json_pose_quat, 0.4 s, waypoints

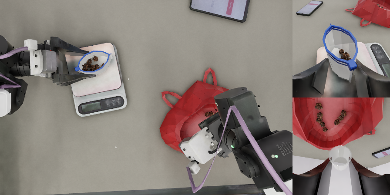R 281 -259 110, 15 -10 -98, 81 59 6, 34. L 396 86 57, 6 -100 -3, -100 -6 0, 49. Camera 302 0 706, 2 -9 -100, 2 -100 9
{"right": {"position": [0.281, -0.259, 0.110], "rotation": [0.089, 0.455, 0.886, -0.010], "gripper": 0.034}, "left": {"position": [0.396, 0.086, 0.057], "rotation": [0.479, 0.522, -0.492, 0.505], "gripper": 0.049}}

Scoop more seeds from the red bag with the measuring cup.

{"right": {"position": [0.260, -0.271, 0.101], "rotation": [0.043, 0.455, 0.889, -0.023], "gripper": 0.024}, "left": {"position": [0.397, 0.086, 0.057], "gripper": 0.045}}
